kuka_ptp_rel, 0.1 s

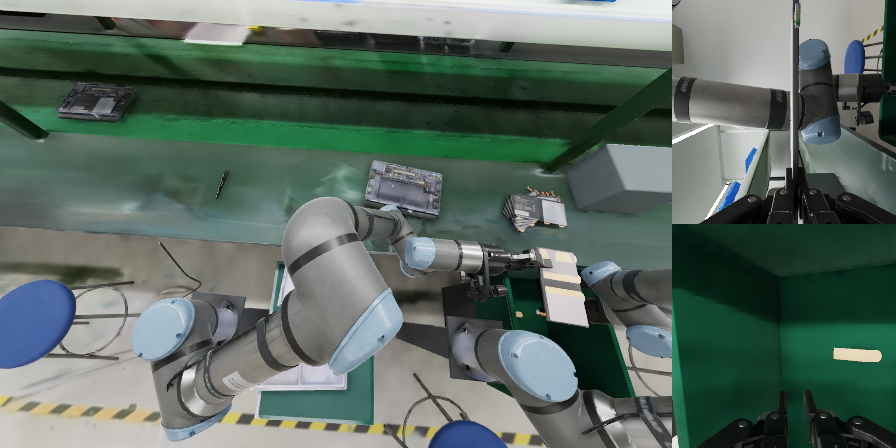R joints -146 -126 -129 -32 101 -58, 137 -736 -143, 0 35 -94, 0 -94 -35, 17. L joints -147 -146 -86 51 57 90, 212 -458 203, 0 -100 -1, 0 1 -100, 6. Camera 59 36 752, 35 2 -93, 9 -100 1

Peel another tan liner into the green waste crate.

R: PTP_REL {A1 -0.23, A2 2.80, A3 1.67, A4 -6.87, A5 1.15, A6 -0.81}
R: GRIP(16.8)
L: GRIP(0.0)
